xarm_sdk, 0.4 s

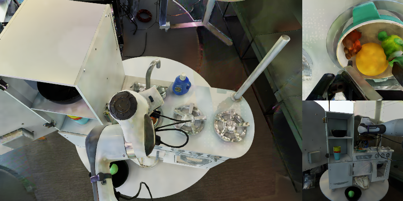R 793 14 484, 36 -12 -92, 29 96 -1, 68. Camera 479 -10 1210, 45 0 -89, 0 -100 0
arm.set_servo_cartesian([792.8, 14.3, 483.9, -179.1, 22.6, 163.7])
arm.set_gripper_position(656)

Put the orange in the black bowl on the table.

arm.set_servo_cartesian([810.5, 13.4, 447.8, -180.3, 22.3, 162.7])
arm.set_gripper_position(650)
